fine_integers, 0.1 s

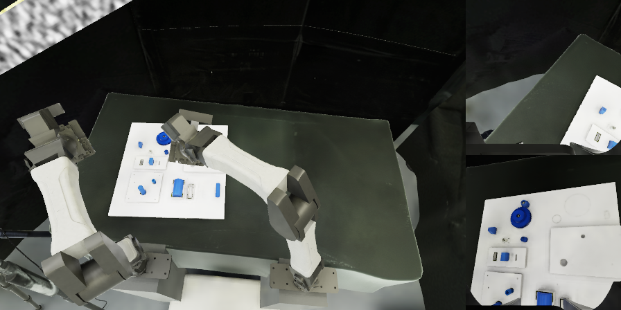R 297 140 145, 52 29 -80, 9 -95 -29, 52. L 247 431 212, 57 42 -70, 60 -80 0, 58. Camera -118 -25 899, 51 2 -86, 7 -100 3
29713,14015,14529,-27231,-40,-7895,5227,24744,43115,21162,-25564,-8531,-10729,5783

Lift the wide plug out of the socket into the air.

30952,14716,17552,-24848,-1007,-5473,5811,27066,38179,17654,-26756,-6019,-11389,5262
